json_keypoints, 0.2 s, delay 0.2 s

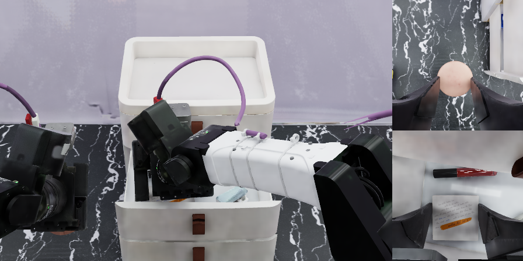R 419 43 106, 73 12 -67, 14 -99 -3, 78. L 329 214 132, 76 0 -66, 1 -100 0, 53. Camera -241 5 737, 80 -1 -60, 0 -100 1
{"right": {"points": [331.2, 29.2, 186.2, 412.3, 91.9, 107.0, 425.8, -5.0, 104.5]}, "left": {"points": [238.5, 214.1, 211.0, 329.4, 178.2, 132.4, 329.0, 250.8, 132.3]}}

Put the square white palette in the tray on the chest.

{"right": {"points": [323.3, 28.6, 203.5, 403.0, 80.7, 119.9, 414.2, -0.2, 120.0]}, "left": {"points": [238.5, 214.2, 211.0, 329.3, 180.6, 132.5, 329.0, 248.1, 132.4]}}
